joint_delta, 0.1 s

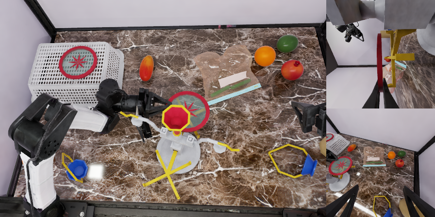R joints 21 51 62 -46 -1 -1, 269 -310 293, 77 27 -58, 33 -94 0, 94. L joints -29 124 54 67 63 91, 330 46 124, -3 -100 -2, -2 2 -100, 7. Camera -6 -5 850, 41 8 -91, 4 -100 -7

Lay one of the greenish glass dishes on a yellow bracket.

R500500500500500500501 L499498499503501494493
